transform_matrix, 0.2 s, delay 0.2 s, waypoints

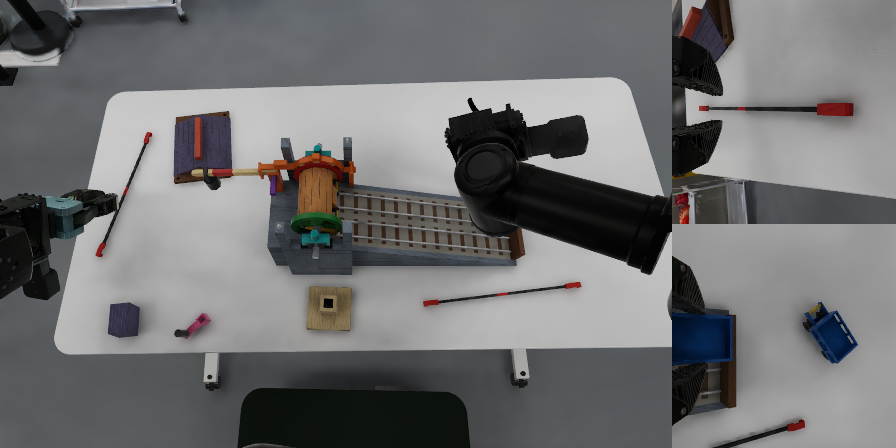R 513 -280 91, 1 -40 -92, -100 -1 0, 46. L 545 483 58, 66 -12 -74, 18 98 0, 25. Camera 146 -4 860, 39 4 -92, 2 -100 -4
right matrix: 0.009 -1.000 0.007 0.513 -0.918 -0.011 -0.397 -0.280 0.397 -0.003 -0.918 0.091; gripper: 0.046
left matrix: -0.726 0.179 0.664 0.545 0.130 0.984 -0.123 0.483 -0.676 -0.003 -0.737 0.058; gripper: 0.025

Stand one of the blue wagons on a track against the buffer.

right matrix: 0.008 -1.000 0.009 0.514 -0.917 -0.011 -0.398 -0.277 0.398 -0.005 -0.918 0.076; gripper: 0.001
left matrix: -0.726 0.173 0.666 0.545 0.126 0.985 -0.118 0.483 -0.676 -0.001 -0.737 0.059; gripper: 0.024
